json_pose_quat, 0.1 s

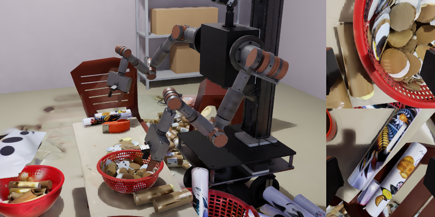R 463 -453 162, 30 -1 -95, 63 -75 20, 72. L 529 409 159, 33 -18 -93, -7 -98 17, 72. Camera 944 1739 902, -32 -88 -34, -94 34 0
{"right": {"position": [0.463, -0.453, 0.162], "rotation": [0.057, 0.925, 0.348, 0.140], "gripper": 0.072}, "left": {"position": [0.529, 0.409, 0.159], "rotation": [0.089, 0.981, -0.020, 0.169], "gripper": 0.072}}

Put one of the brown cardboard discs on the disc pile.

{"left": {"position": [0.547, 0.396, 0.163], "rotation": [0.100, 0.963, -0.170, 0.184]}}
